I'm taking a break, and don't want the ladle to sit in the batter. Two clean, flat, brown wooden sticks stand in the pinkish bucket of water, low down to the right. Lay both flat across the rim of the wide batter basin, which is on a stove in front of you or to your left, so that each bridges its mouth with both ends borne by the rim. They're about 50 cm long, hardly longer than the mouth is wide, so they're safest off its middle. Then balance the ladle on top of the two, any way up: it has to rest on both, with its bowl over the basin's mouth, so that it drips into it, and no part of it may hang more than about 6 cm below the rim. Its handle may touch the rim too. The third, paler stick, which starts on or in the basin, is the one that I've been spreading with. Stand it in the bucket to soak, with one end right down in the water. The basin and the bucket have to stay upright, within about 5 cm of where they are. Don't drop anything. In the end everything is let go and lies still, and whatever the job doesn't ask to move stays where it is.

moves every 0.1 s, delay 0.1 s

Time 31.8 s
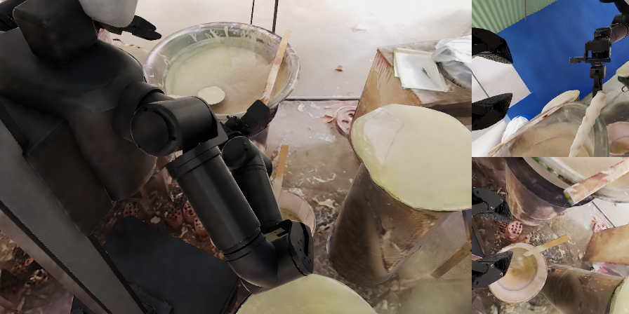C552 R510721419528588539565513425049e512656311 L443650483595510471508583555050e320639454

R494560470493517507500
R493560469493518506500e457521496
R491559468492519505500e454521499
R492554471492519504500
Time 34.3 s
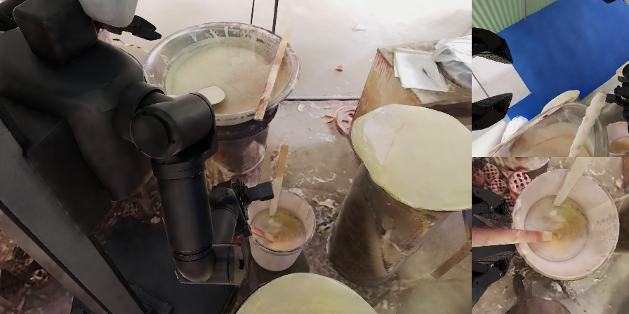C552 R511785396527596505515501401049e482676321 L443650483595510471508583555050e320639454

hold
R499500500500500500460
R499500500500500500460
R500500500500500500460
R500500500499500500473
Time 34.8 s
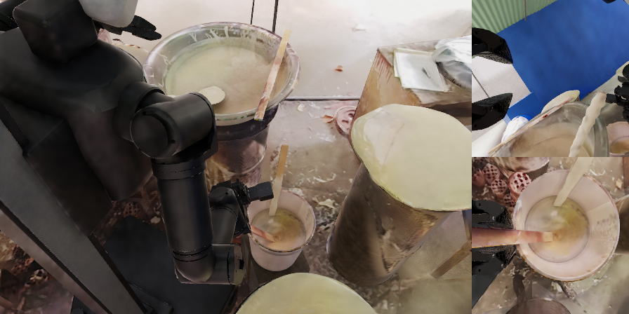C552 R510786396527596505515501401027e482676321 L443650483595510471508583555050e320639454

R500500500499500500473
R500500500500500500473
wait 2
R499494499
R498487499501500500490
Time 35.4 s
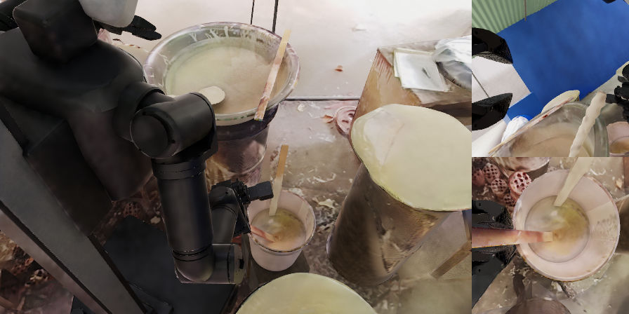C552 R510785396527596504516500401028e482676321 L443650483595510471508583555050e320639454

R497476499502499500490
R496468498502499501490
R494461498503499501490
R493456498504499500490
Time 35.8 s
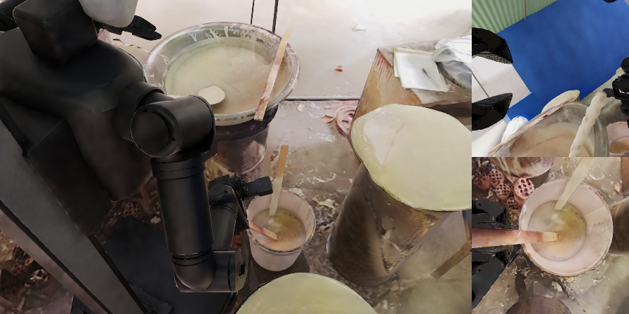C552 R508775396526596507517503401028e482672315 L443650483595510471508583555050e320639454

R490449497504499499490
R488444497504499499490
R485440497505497498490
R484437497506497496490e484475472
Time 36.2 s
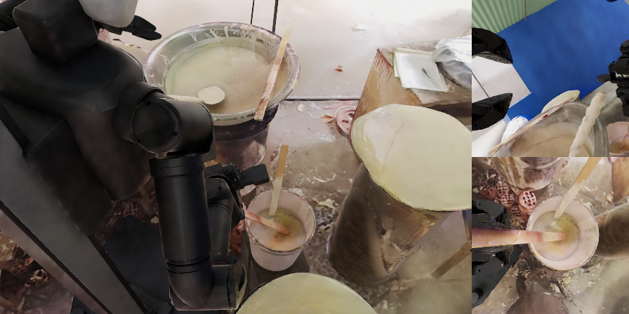C552 R504753395527595513519508402028e482664304 L443650483595510471508583555050e320639455

R485438500507496494490e478475474 L503504501500500502500
R487439502508496492490 L506508502500500505500
R497448507509496490490 L512515503498501511500
R502458512509495490490 L516520505498502516500
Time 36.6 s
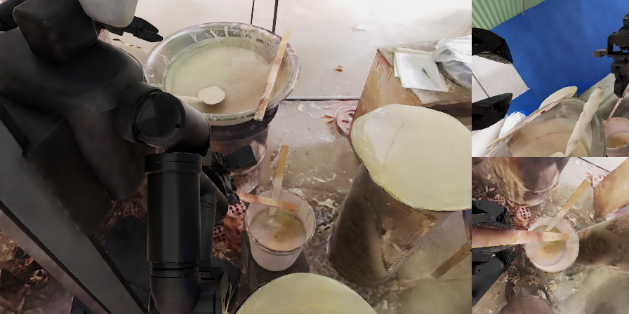C552 R500728396537590525526516405028e476655295 L445653483594516471502584555050e323639457

R515463519510494488490 L517521507498503520500
R524464525511493486490e506493496 L515522507498504523500
R531463528511492485490e511497499 L511522506499504524500
R533463530511492485490 L508523506499503524500
